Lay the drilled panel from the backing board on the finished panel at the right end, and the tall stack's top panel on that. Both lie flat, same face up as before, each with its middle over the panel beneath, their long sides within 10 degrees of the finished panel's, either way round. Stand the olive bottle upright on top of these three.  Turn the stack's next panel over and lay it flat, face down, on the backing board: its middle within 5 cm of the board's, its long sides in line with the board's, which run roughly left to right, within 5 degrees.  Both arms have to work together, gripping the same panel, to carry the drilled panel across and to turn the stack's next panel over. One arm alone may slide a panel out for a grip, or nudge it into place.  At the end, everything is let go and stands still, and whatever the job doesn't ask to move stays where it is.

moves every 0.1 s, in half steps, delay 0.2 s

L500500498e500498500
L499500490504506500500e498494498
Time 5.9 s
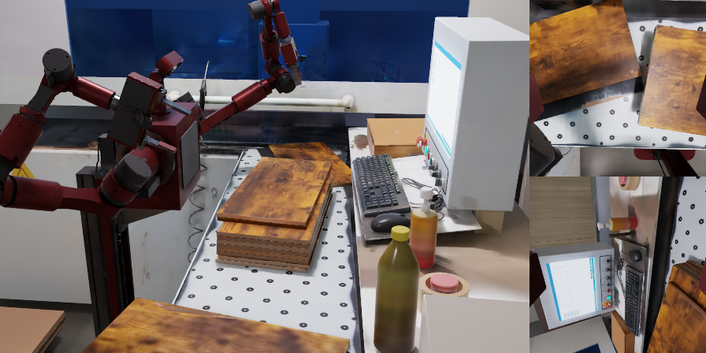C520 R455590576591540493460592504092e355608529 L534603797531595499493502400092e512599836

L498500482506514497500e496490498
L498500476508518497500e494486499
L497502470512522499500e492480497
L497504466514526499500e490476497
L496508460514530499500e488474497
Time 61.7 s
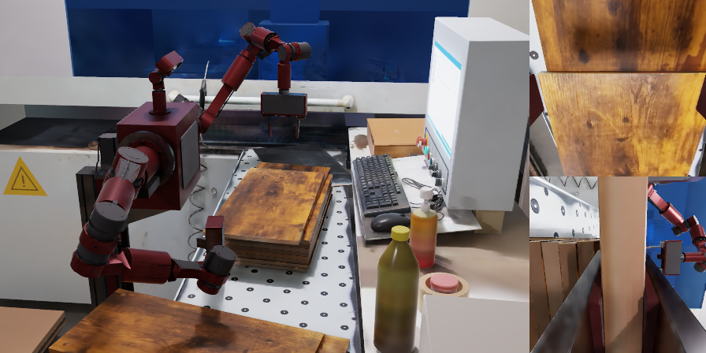C520 R470675625500499600500400499012e417634510 L519644755500600499598500479092e488562828

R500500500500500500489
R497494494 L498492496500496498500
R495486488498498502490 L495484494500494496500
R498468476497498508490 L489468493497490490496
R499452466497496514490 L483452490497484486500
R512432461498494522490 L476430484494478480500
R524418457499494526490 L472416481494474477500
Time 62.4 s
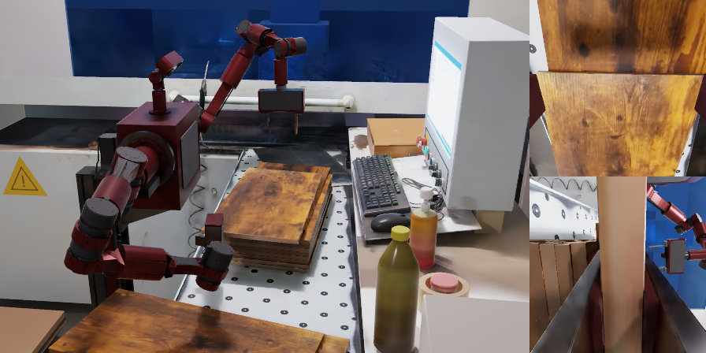C520 R470671621499501600503400501012e414631509 L517639754505600498599495486089e483559827

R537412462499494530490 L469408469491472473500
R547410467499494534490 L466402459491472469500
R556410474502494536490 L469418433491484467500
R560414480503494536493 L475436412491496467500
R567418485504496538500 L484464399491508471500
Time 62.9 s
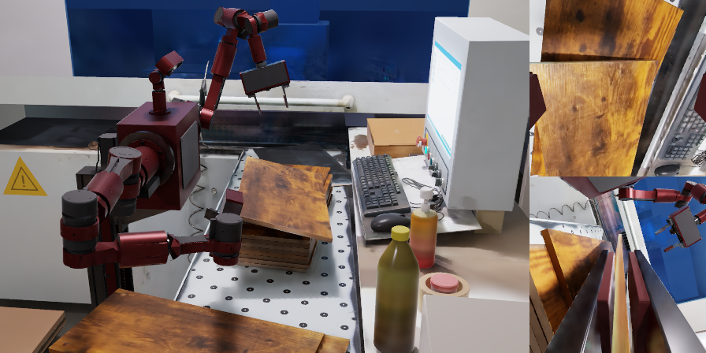C520 R478649612492501600532405503004e413629509 L509616745530595495595471511089e463546823

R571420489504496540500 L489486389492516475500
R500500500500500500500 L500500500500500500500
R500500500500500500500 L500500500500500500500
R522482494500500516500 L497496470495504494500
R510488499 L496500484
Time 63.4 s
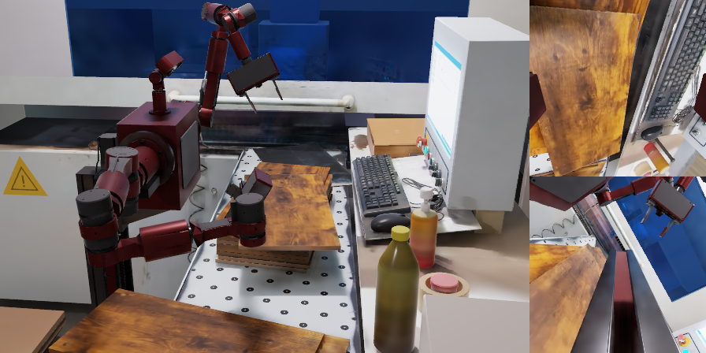C520 R489634609490496599553415502000e423628510 L506609728545588488589456510089e453541813

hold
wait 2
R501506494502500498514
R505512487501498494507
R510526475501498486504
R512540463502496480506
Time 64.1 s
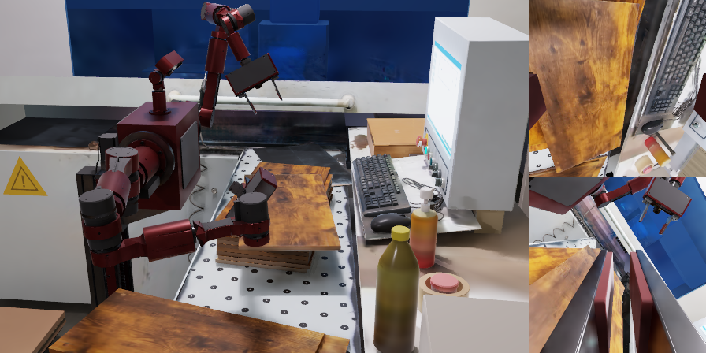C520 R491633608490496599555416502009e425629511 L505610725546588487589455509089e453541811

R517554448503494474519
R522564436503494468517
R523576431503494466520
R522584434504494463516
R516592458503494468513
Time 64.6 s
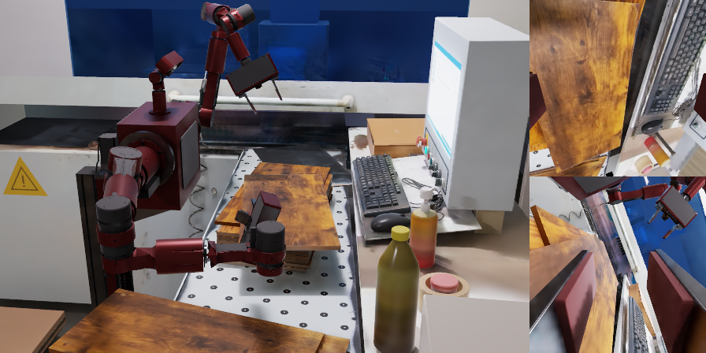C520 R496647594485497599532405502036e431633512 L505610725546588487589455509089e453541811

R512596481503494472510
R506582495504494478506
R500566504502496484500
R498544504501498490500
R500526502499500494500
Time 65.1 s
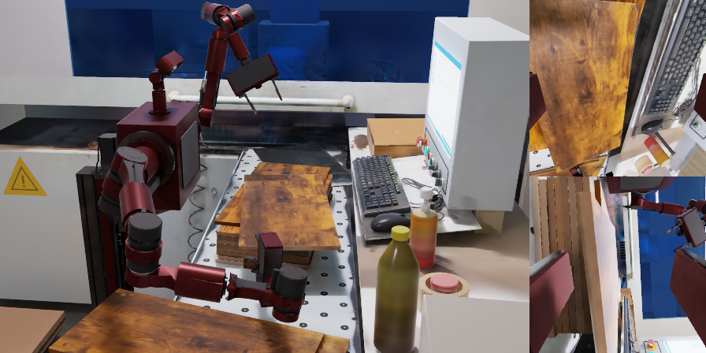C520 R499670586479499598504400500058e441643515 L505610725546588487589455509089e453541811

R502510502
hold
hold
hold
R499500506
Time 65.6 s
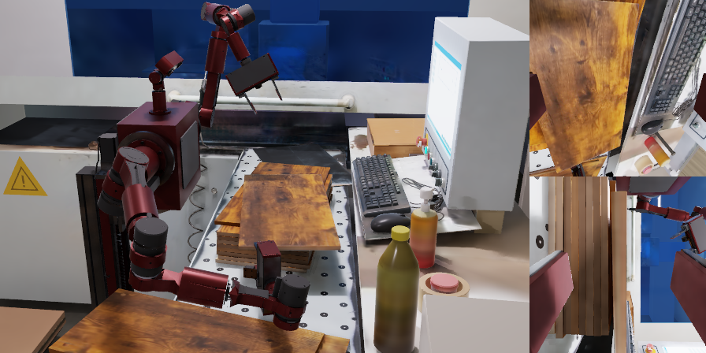C520 R499674587478500598500400500059e442645516 L505610725546588487589455509089e453541811

R497500514
R495500531500500500494
R494502545500500500494
R493502551500500500490
R491500553500500500491
R493500551500500500490
